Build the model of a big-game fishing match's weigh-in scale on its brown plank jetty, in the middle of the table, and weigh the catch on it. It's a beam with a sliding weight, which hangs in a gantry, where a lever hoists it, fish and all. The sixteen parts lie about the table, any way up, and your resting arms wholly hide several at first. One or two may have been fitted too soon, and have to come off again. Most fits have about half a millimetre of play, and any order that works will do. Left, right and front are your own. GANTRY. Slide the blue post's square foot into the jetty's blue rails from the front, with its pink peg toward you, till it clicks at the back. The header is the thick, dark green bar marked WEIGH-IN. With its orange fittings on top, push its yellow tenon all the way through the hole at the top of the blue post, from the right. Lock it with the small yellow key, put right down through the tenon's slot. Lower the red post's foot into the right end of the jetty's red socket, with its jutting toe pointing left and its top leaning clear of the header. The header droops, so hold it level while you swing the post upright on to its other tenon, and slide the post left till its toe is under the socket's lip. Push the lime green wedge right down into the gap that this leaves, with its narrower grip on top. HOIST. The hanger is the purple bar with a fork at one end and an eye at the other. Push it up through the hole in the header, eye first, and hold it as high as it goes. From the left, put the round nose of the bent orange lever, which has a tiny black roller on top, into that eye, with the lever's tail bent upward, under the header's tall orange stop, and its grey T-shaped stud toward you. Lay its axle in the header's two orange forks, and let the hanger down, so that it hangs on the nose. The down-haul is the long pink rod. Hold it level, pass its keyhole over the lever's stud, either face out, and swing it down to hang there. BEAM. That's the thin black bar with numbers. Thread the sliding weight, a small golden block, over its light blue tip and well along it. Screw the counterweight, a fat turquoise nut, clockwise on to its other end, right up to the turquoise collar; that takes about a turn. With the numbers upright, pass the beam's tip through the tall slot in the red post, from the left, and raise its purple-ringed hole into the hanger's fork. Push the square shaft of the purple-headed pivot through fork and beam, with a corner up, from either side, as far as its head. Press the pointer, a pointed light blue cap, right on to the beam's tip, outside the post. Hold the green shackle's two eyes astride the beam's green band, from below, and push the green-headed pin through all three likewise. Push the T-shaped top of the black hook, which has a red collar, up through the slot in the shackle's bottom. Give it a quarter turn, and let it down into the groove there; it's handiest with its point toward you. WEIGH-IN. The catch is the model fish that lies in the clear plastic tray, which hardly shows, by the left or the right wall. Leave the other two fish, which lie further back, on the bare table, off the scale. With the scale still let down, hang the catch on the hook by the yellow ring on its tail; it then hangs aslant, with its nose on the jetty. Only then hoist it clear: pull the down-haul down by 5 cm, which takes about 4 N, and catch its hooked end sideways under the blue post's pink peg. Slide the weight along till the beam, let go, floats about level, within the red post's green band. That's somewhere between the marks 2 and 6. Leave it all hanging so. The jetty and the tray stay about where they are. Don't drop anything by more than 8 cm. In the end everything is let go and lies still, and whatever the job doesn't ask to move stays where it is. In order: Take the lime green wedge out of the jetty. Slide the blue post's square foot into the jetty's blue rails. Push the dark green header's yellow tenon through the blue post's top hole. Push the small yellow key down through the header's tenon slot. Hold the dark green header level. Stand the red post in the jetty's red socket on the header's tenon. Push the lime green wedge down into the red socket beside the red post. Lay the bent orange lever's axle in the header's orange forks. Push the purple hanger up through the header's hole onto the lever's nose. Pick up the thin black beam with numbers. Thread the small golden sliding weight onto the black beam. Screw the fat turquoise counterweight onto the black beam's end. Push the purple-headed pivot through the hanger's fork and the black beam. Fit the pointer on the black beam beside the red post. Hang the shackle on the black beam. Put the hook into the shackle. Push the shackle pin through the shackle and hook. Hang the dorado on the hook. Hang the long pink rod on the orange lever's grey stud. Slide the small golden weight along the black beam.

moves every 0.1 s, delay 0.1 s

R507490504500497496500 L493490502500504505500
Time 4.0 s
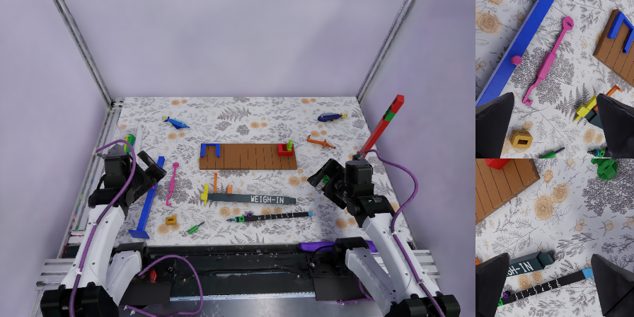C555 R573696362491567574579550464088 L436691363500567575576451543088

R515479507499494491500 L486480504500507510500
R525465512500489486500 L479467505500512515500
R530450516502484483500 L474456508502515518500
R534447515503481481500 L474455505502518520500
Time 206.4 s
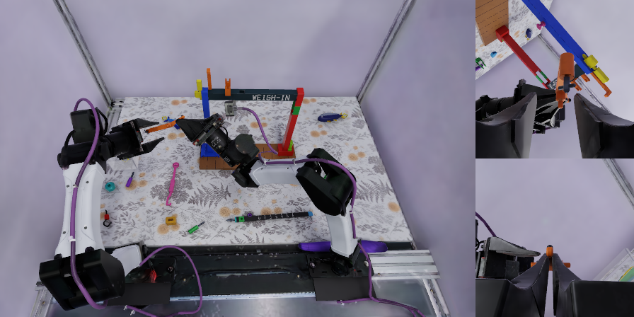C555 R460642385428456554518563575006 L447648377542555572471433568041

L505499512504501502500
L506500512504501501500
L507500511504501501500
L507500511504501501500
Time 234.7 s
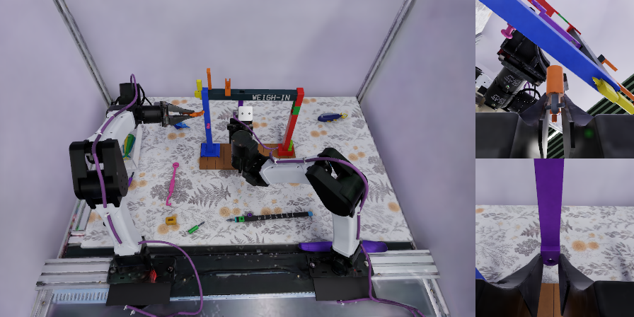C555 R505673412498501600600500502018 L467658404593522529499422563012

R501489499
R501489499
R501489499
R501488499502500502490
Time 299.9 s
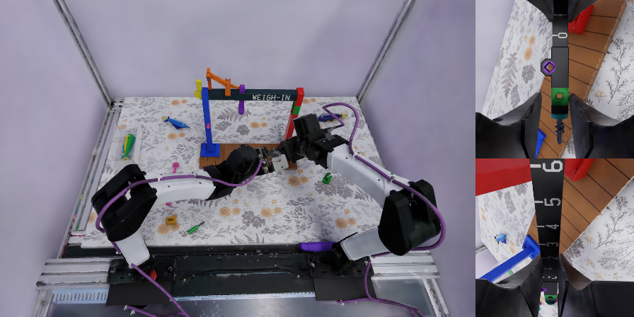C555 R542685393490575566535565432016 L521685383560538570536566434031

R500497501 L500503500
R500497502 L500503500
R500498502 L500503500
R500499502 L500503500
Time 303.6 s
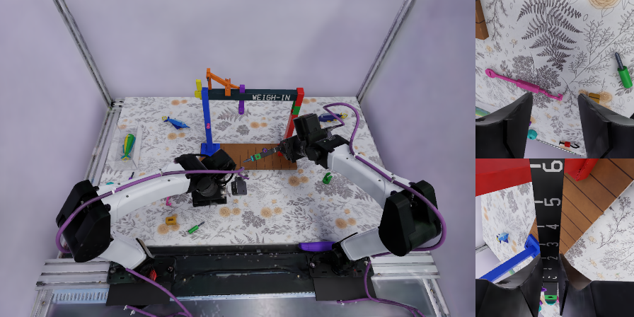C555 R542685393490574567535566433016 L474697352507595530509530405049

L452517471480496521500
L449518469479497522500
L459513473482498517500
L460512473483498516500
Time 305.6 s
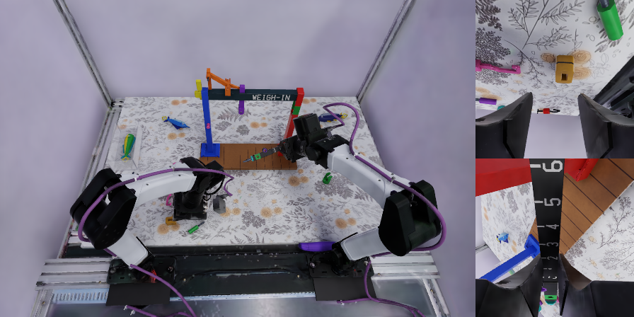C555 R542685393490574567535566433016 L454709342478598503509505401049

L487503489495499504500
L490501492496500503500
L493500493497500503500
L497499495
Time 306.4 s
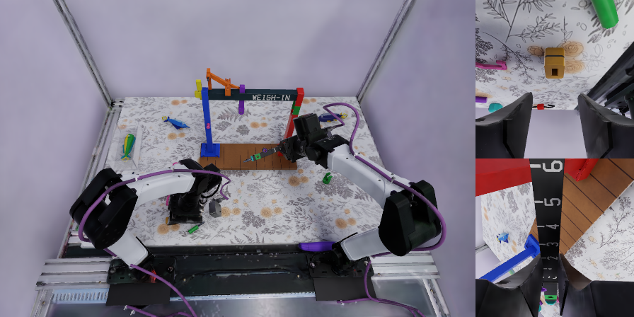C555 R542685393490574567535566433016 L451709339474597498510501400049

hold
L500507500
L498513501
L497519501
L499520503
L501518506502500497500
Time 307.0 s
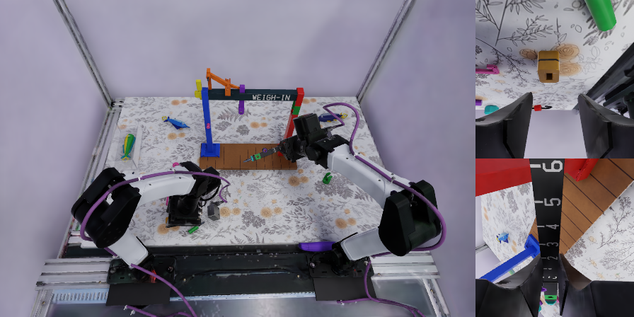C555 R542685393490574567535566433016 L449713337472596496510498400049

L503512508503500496500
L503511508503500496500
L502510507502500497500
L501512506502500497500
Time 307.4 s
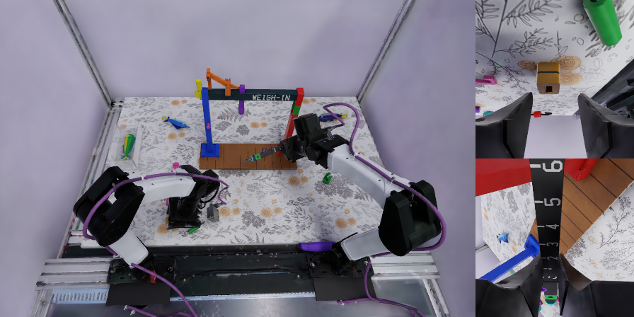C555 R542685393490574567535566433016 L449716337473596497510499400049

L501513506
L501512506502500498500
L502509506
L503506506502500498500
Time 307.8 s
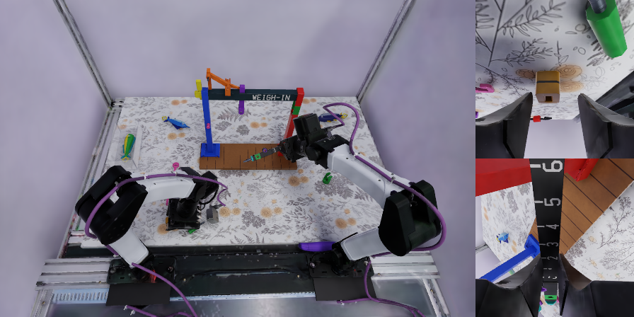C555 R542685393490574567535566433016 L448719337473596496510499400049

L503504506502500498500
L502503506
L502503505
L502503505
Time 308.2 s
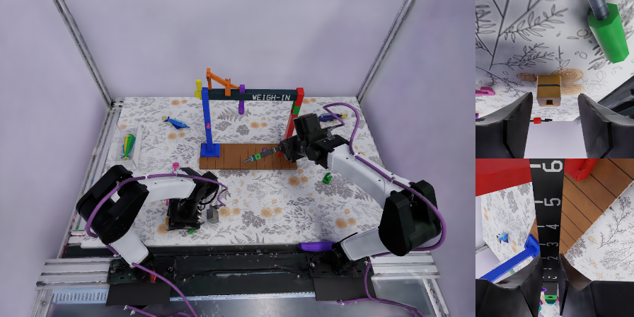C555 R542685393490574567535566433016 L449719338474596497510499400049

L501502505
L501502503
hold
hold
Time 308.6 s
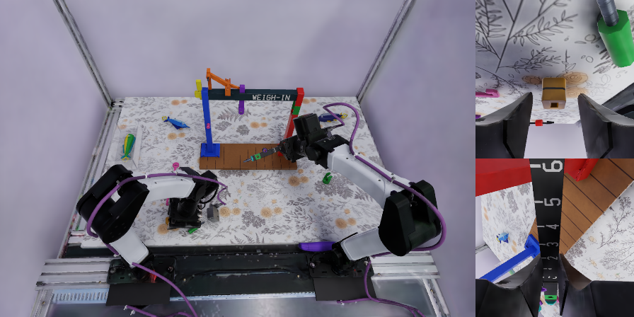C555 R542685393490574567535566433016 L449720339475597498510501401049

hold
L499499500500500500460
L499499500500500500460
L499499500500500500462
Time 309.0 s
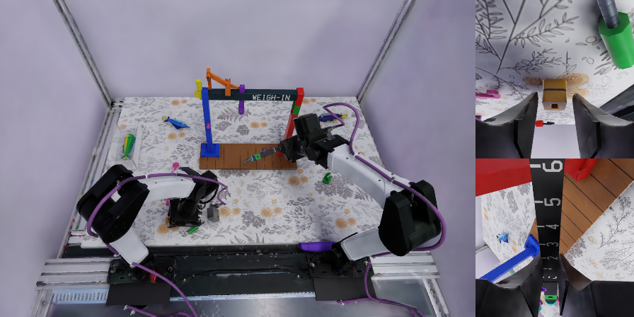C555 R542685393490574567535566433016 L449720339475597498510500400022

L500499500500500500479
L500499500500499500479
L500499500500499500479
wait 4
L502487501500498500490
L503474501500497500490
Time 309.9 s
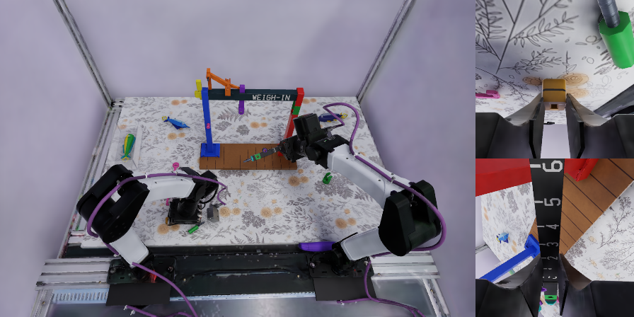C555 R542685393490574567535566433016 L449720339475597498510500400022

L510473505500489500490
L518476509501481499490
L521485510501475499490
L521493507499472500490
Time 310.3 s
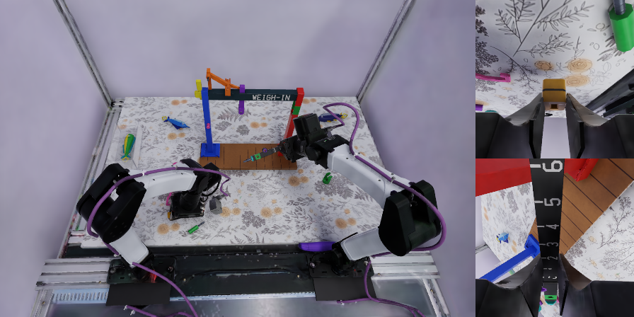C555 R542685393490574567535566433016 L453713343476597497522502402022

L521496505498471501490
L522496505498471500490
L524495506499471500490
L524495506499470500490
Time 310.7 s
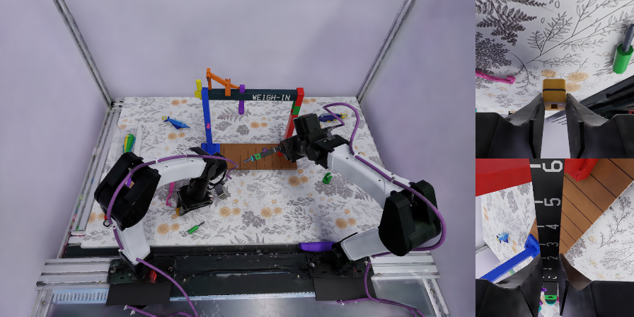C555 R542685393490574567535566433016 L459713346478597490546501411022

L524495506499470500490
L525495506498470500490
L525495506498470500490
L525495506498470500490
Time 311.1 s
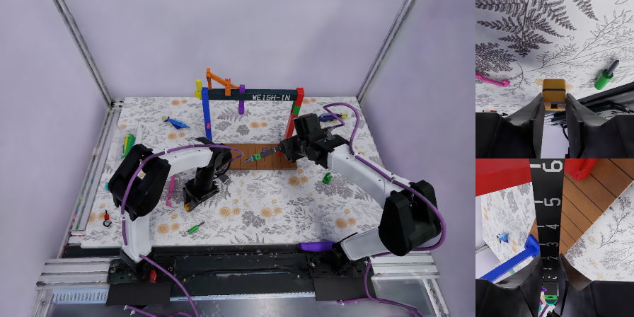C555 R542685393490574567535566433016 L466713350482597485568502427022

L525495506498470500490
L525495506498469500490
L526495506498469500490
L526495506498469500490
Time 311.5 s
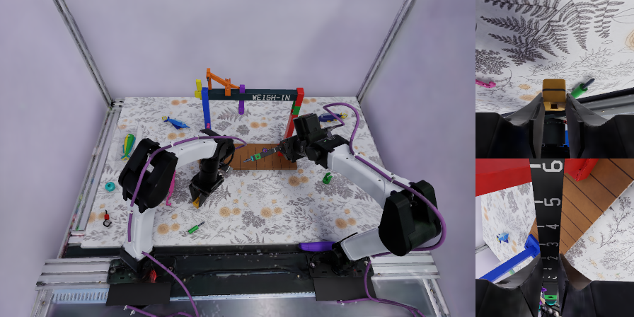C555 R542685393490574567535566433016 L473712354487597481585501448022

L526495507498470500490
L527495507498470500490
L527495508498470500490
L527495508498469500490
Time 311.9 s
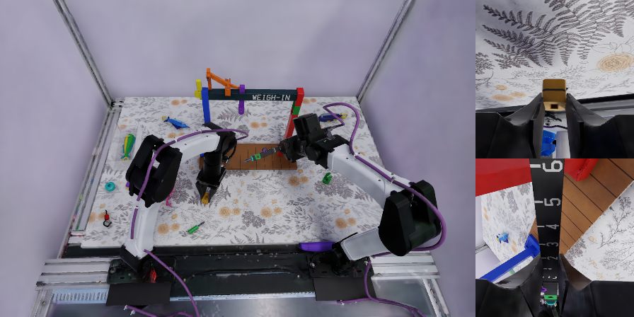C555 R542685393490574567535566433016 L480712358492597478596501472022

L527495508498470499490
L525496507498472499490
L521497505498477499490
L516501503498484499490
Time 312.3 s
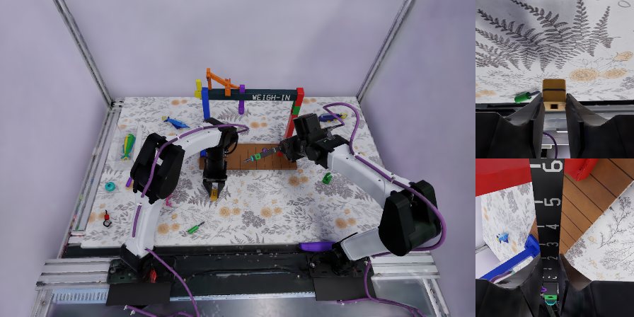C555 R542685393490574567535566433016 L486712361498597477600501497022

L511505502498489499490
L509507502499493499490
L508509503499495499490
L508510503500496498490
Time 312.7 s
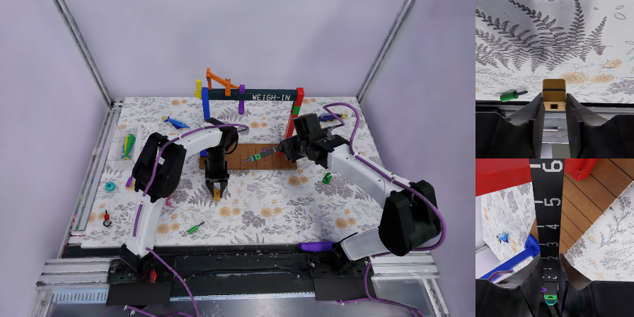C555 R542685393490574567535566433016 L487713361499597475600502505022

L508511503500496498490
L507510503500496498490
L506508501500497498490
L504506499
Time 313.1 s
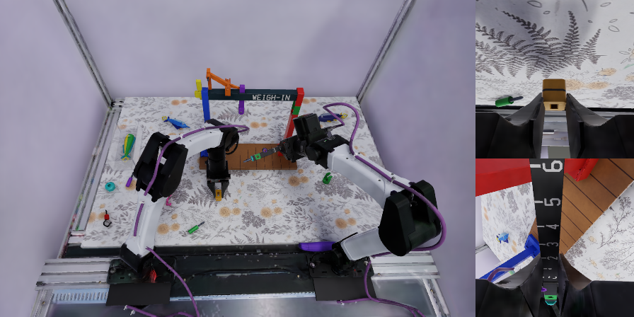C555 R542685393490574567535566433016 L488715362500597476600501507022

L503505499
L504503499
L504503499
L503503499
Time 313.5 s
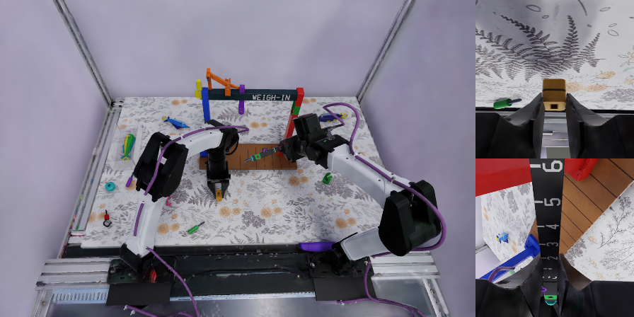C555 R542685393490574567535566433016 L489715362501597476600501508022

L502503499
L501502499
hold
hold
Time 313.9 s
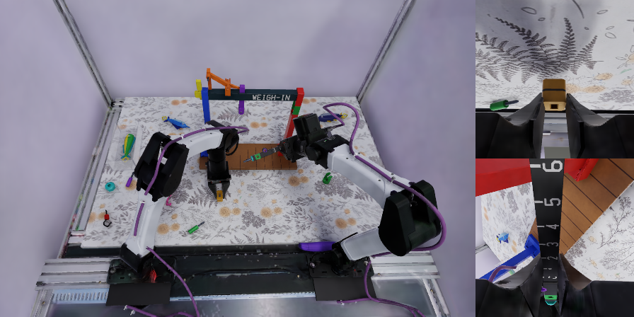C555 R542685393490574567535566433016 L489716362502597476600500509022

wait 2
L499503500
L499506500
L499508501
L500509502
L500508503
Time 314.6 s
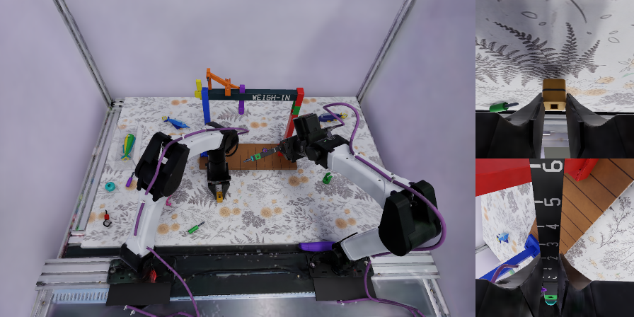C555 R542685393490574567535566433016 L489718361502597475600501509022

L500505502
L500503502
hold
hold
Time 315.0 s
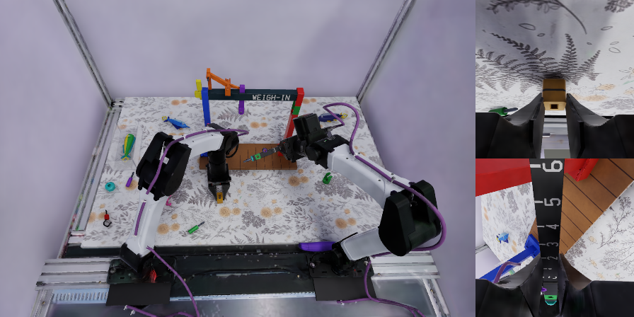C555 R542685393490574567535566433016 L489719362502597475600500509022

L499500501500500501520
L499500501500500501520
L499500501500500501519
hold
